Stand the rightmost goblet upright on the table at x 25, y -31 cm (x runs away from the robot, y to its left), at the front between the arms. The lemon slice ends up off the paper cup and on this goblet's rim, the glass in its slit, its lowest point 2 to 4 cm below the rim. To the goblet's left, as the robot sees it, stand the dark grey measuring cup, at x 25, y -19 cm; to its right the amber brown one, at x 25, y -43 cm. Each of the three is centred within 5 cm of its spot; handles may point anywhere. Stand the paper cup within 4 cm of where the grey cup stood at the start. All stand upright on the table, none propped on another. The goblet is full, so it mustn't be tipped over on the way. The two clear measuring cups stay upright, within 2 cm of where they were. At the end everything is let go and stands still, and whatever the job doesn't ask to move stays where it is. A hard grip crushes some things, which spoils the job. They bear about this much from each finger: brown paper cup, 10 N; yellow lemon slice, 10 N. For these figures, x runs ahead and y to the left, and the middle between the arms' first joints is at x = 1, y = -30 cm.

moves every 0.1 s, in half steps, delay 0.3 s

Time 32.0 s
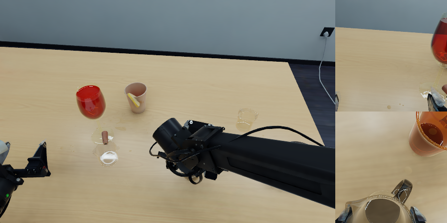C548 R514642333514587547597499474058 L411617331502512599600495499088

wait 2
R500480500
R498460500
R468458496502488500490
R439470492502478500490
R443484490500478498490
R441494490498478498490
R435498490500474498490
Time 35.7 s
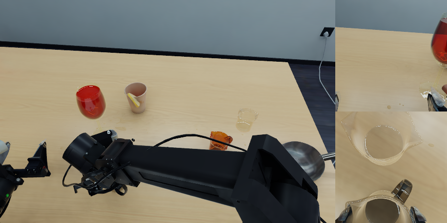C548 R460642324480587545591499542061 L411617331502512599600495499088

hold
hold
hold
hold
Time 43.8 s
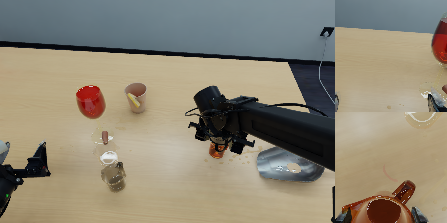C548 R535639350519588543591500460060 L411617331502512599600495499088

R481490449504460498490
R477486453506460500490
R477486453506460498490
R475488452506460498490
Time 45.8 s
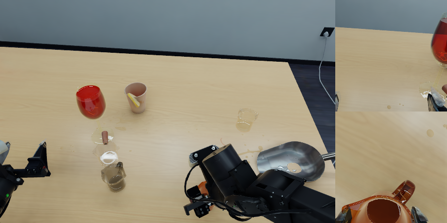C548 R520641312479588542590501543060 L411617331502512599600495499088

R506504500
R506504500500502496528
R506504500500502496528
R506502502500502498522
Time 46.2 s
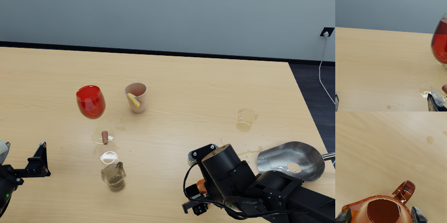C548 R519641313478587545590501543060 L411617331502512599600495499088

R502496506502502500505
R502496506
R500496504
R500496504
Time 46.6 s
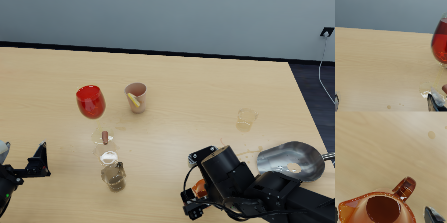C548 R520642313479588543590501543087 L411617331502512599600495499088

R500496504
R500496504
R498498502
hold
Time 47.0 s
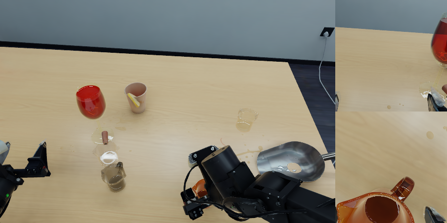C548 R520642313480588544591500542087 L411617331502512599600495499088

hold
R503482492 L509486515494502500500
R509464483 L516472531490506501500
R526442472500504498500 L528438556488508501500
R542432467498508496500 L537418572484512501500
R557446480496516496500 L537422570484512501500
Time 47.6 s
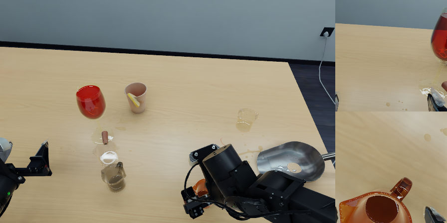C548 R520640313479587545591500542087 L412617332503517599600496498088

R566466496494520496500 L532440558486510501500
R568478504494522496500 L531456550482510503500
R542484501496512500500 L522472533486506503500
R540486503498512500500 L524474535486508503500
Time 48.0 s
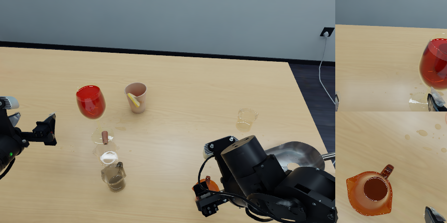C548 R528627310482586547593500536087 L418604345509527596600496492088

R551482509496516500500 L531474544482510503500
R561476514498520498500 L537464552480512503500
R538486506498512500500 L526476534486508503500
R538486506496512500500 L530488532484508505500
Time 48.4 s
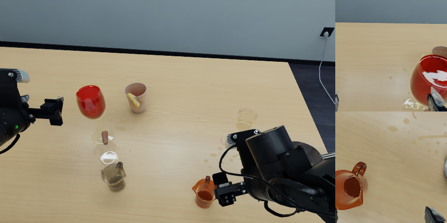C548 R538623312488587549597500523087 L422597353513537592599497488088

R549482509496516502500 L541492543478510507500
R561476514498522500500 L549486553476512508500
R538486506496512500500 L532494534482510505500
R536486506496512500500 L534508528482510505500
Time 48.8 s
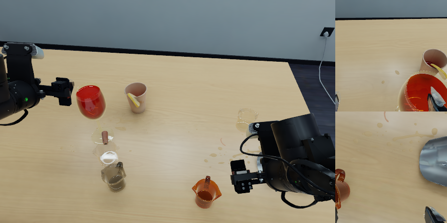C548 R548619315495587550599500511087 L429593362517546587598497482088

R547484509496516502500 L546516535480512507500
R559478514498520502500 L557520542478514507500
R537486508498512502500 L538516528484510505500
R533486508498510502500 L537524522484508505500
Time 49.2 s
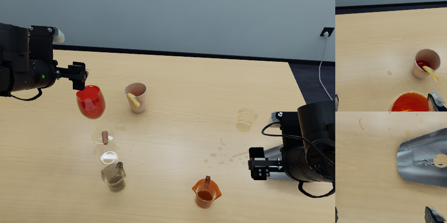C548 R558615318501587550600499498087 L436592370520557580597498477088

R541484509496514502500 L546530525484510507500
R553480515498518502500 L556542530481512509500
R535488508498512502500 L535530518486508507500
R522492505498508502500 L533530516488506507500
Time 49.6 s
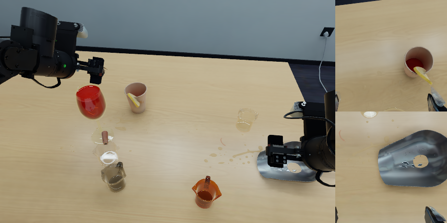C548 R567611320507587549599500487087 L445596377523566571596498471088

R518494503496506502500 L542532523486508507500
R522492505498508502500 L552544529482510507500
R514496503 L535534516486508507500
L529532512488508507500
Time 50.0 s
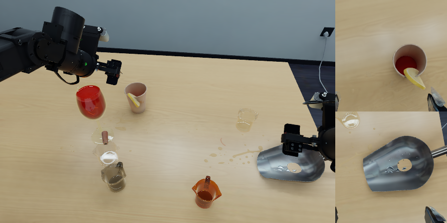C548 R575607322512587548597499477087 L454603383524573564594499466088

R496502498 L531530514488508505500
R494502498 L533536514488508505500
R496502498 L527532508488506505500
R496502498 L520520507492506505500
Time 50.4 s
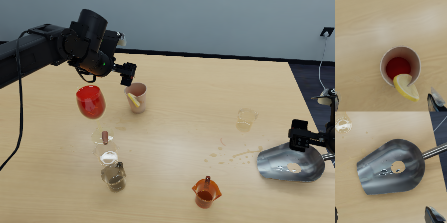C548 R578606323514587548596499474087 L461610387524579556592500462088

R494504498 L510518501
R496502498 L504518498
L502516498
L502516500
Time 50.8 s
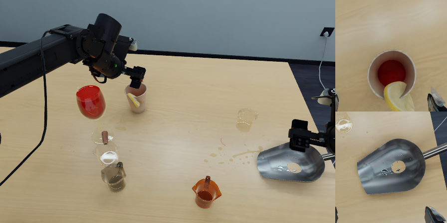C548 R578606323513587548597500474087 L466616390524583551591500459088

L502516500
L502514498
L502512500
L502506500
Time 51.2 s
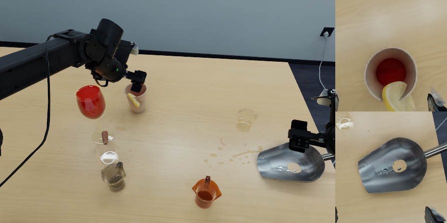C548 R578606323512587548597500474087 L466620390523583550591500458088

hold
hold
hold
hold
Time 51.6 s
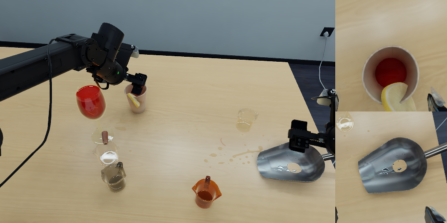C548 R578607323512587548597500474087 L466622390523583550591500458088

L510514505
L519528515
L521536521
L516528523
L512518523
L509514519
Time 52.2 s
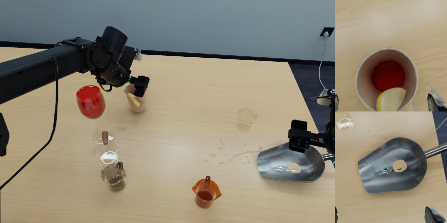C548 R578607323512587548597500474087 L468626391524584549590500457088

L507512514
L505510512
L505506512
L505506512
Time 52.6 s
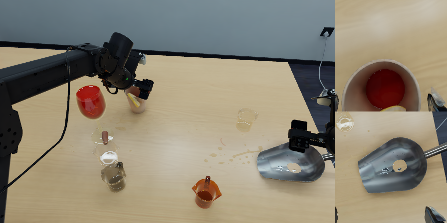C548 R578607323512587548597500474087 L470631394524584549590500457088

L505506512
L503506510
L503502508
L500498506
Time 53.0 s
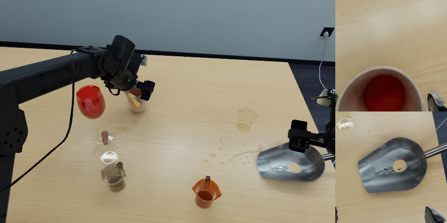C548 R578607323512587548597500474087 L471633396524584549590500457088

L500494504502498500474
L498494502502498500474
L500494502502498500484
L500494502
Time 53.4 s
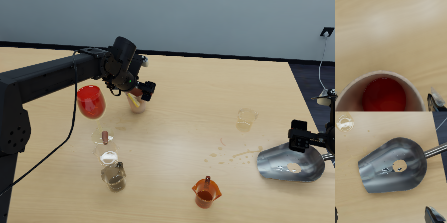C548 R578606323512587548597500474087 L471635397524584549590500457083

L500496502
L500496502
L500496502
L500496502
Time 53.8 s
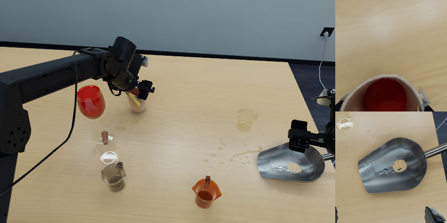C548 R578606323512587548597500474087 L471635397523584550590500457064

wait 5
L502478498
L502456496
L518460473500498500500
L533476446498496500500
L542488437
L542496437498496498500
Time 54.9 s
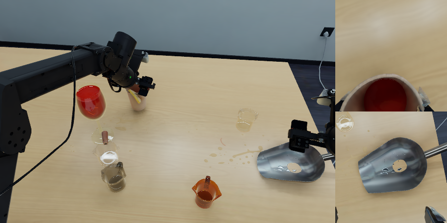C548 R578606323512587548597500474087 L472630397523583551591500458064

L534498440500492500500
L536496440502490500500
L526494462502494498500
L526496462502494498500
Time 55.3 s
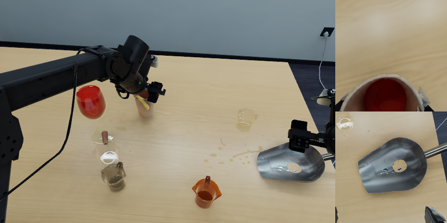C548 R578606323512587548597500474087 L480628385522584550591500459064

L527498456502492500500
L540498439500492502500
L531498456
L521500459500494500500
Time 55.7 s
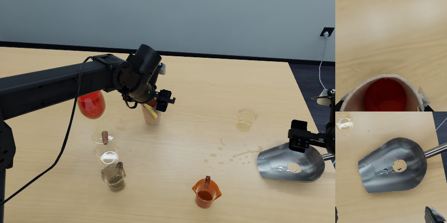C548 R578606323512587548597500474087 L486628377521583551593500463064

L519502453500490502500
L534498438500492502500
L527500452
L519502459500494502500
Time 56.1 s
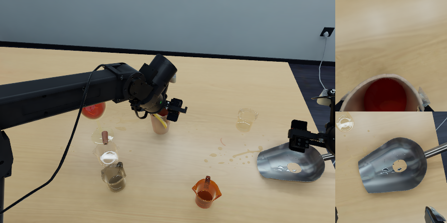C548 R578606323512587548597500474087 L493627368519583552594500465064

L519502455500490502500
L532502438500492502500
L523502454
L520502461500492504500
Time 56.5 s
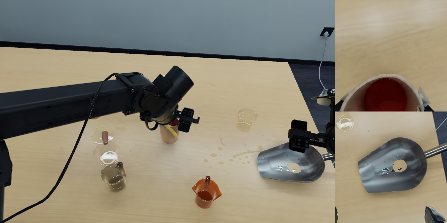C548 R578606323512587548597500474087 L500627358519583553594500467064

L521502459502490504500
L529506446500492504500
L523510456498496504500
L510514475500494504500
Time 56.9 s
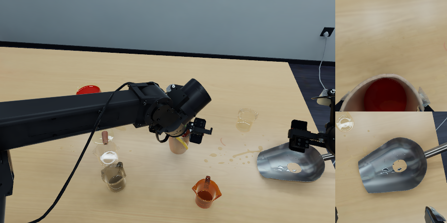C548 R578606323512587548597500474087 L506626349518583553595499470064

L505520482502492506500
L505522484502494506500
L505520482500496504500
L499512492
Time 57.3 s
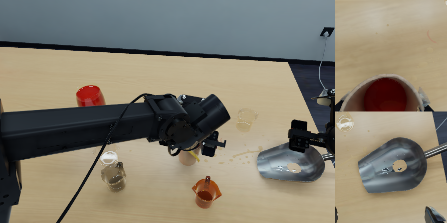C548 R578606323512587548597500474087 L512627341517583553596498472064

L494514500502496504500
L492520503502498506500
L492522503502498506500
L492524503
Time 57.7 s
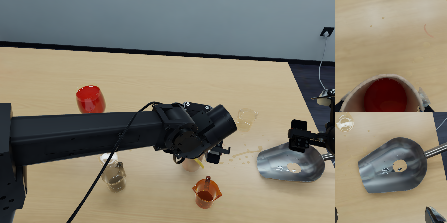C548 R578606323512587548597500474087 L514630338516583553596498473064

L492524503
L492518503
L492512503
L492508503
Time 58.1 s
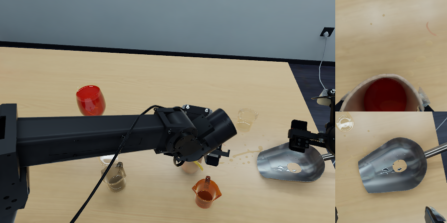C548 R578606323512587548597500474087 L514632337515583553596499473064

L492508503
L492506503
L492506503502500504523
L494506502500500504523
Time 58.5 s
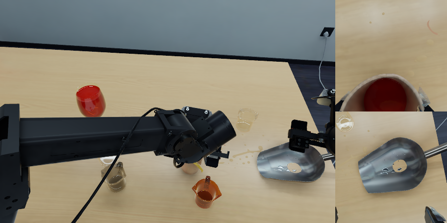C548 R578606323512587548597500474087 L514633337515583553596499473064

L496504500500500502515
L498502500
L496504500
L498502500
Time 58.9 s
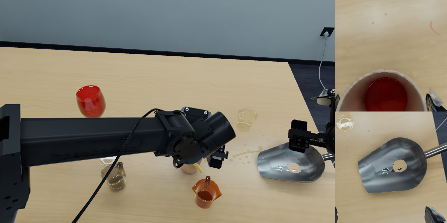C548 R578606323512587548597500474087 L514634338514583554597500474085

L498502500
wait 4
L497482486
L494462472
L468434462506498498500
L446414463514496493500
L427434487518492495500
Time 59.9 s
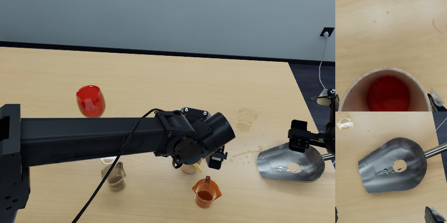C548 R578606323512587548597500474087 L512634337513583553596502474087

L424464507520492495500
L425480517520492495500
L451480515518494493500
L453476515518496493500
